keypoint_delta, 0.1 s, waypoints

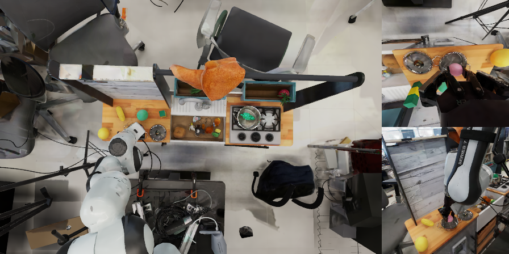R -302 1063 28, -10 98 20, -99 -11 4, 41. Camera 1123, 1 100 5, 100 -1 0

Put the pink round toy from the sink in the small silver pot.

R498510501461495505539504502
